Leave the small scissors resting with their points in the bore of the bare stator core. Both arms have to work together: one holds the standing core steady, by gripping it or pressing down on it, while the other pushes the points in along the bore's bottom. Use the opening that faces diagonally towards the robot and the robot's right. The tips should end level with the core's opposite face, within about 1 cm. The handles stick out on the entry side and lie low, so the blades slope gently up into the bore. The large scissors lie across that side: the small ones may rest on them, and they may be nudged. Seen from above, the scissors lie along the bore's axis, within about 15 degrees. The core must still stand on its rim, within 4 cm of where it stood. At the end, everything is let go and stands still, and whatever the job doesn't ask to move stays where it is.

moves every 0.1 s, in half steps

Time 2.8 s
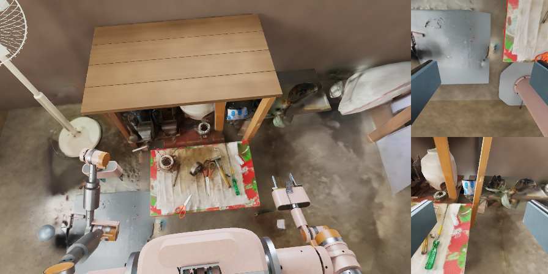C562 R586792354490534594599497512078e615769204 L383793353501600502600498507078e379773291

L504508502e500502496
R504500504 L515530507500502502500e505510486
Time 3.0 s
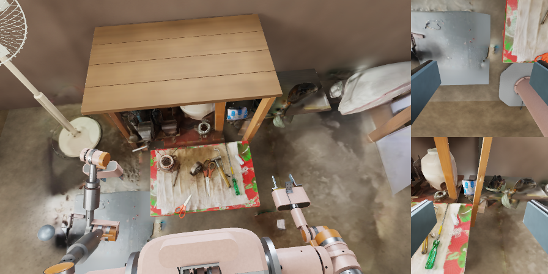C562 R586792354490534594599497512078e615769204 L383793354501600503600499506078e379773291

R504500504 L531560513504506504500e511520473
L547592512504510504500e514530459
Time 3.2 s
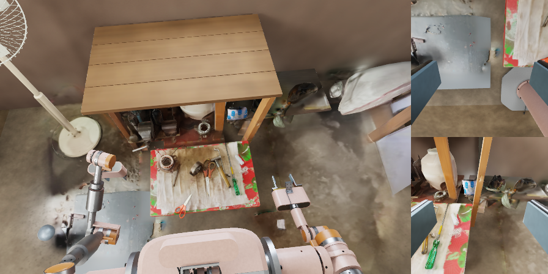C562 R586792354490534594599497512078e615769204 L387800356499600506600501504078e380775288

L563616510505514507500e519534448
L580634503507520507500e522538438
